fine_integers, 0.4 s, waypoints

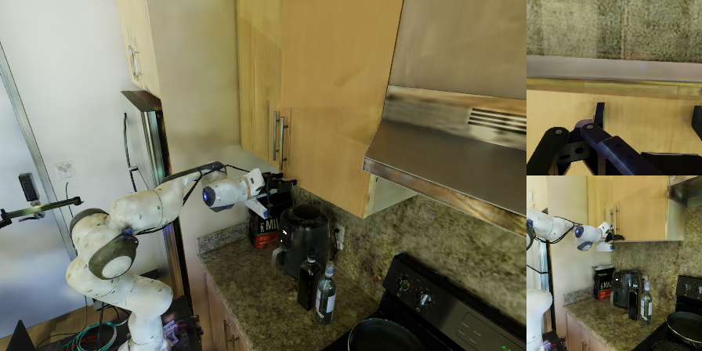R 607 1 600, 99 13 -10, -13 99 -3, 80. Camera 78 -812 1056, 41 81 -42, 89 -46 0
60721,95,60004,-1308,16664,796,7990

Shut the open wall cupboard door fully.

64004,396,60732,-740,16548,630,8026
